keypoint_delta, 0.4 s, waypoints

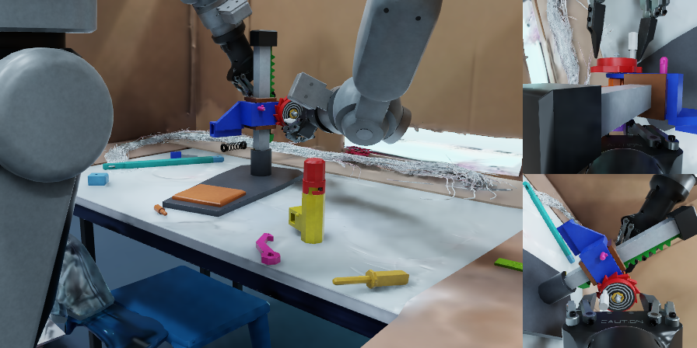R 62 133 1037, -29 13 95, 43 -87 25, 66. L 19 139 1124, 45 86 26, -74 52 -44, 20. Camera 272, 0 24 97, 100 -1 0

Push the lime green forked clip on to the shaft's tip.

R533487450487495486443536481 L500500500515489509486510491
